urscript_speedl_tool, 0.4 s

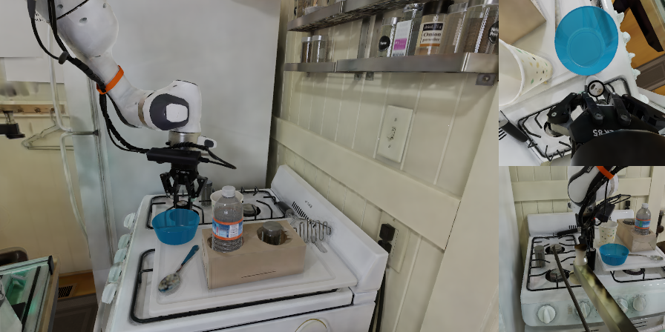R -174 382 728, -2 99 -13, -98 1 20, 39. Camera 492, 2 32 95, 100 -6 0

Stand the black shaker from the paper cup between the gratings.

speedl(in_tool([-0.003, 0.001, -0.010, 0.00, -0.01, 0.00]), a=5)
rq_move(103)
